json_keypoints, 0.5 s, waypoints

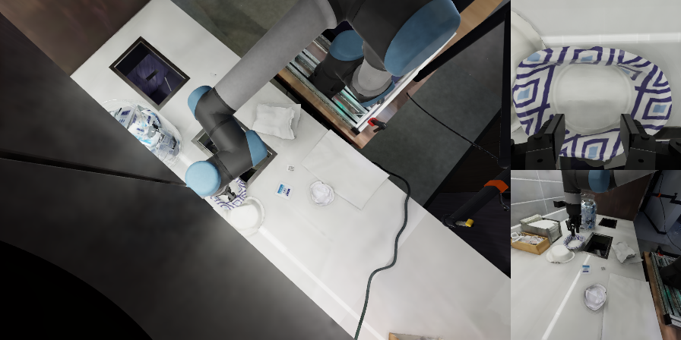R 642 31 92, 0 0 -100, 3 -100 0, 45. Camera 587 142 856, -8 -9 -99, -71 70 0
{"arm": {"points": [641.8, 31.4, 211.8, 641.0, 63.9, 91.8, 643.2, -1.0, 91.8]}}

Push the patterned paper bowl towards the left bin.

{"arm": {"points": [641.7, 23.9, 151.4, 640.8, 56.4, 31.5, 643.0, -8.5, 31.4]}}
